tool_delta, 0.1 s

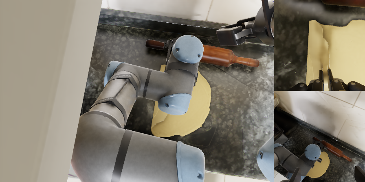R 202 717 367, -18 88 45, 93 0 38, 88. L 107 1283 428, -7 100 0, 100 7 -6, 10. Camera 1336, 0 95 31, 100 0 0

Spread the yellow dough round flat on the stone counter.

L501499497500500500499
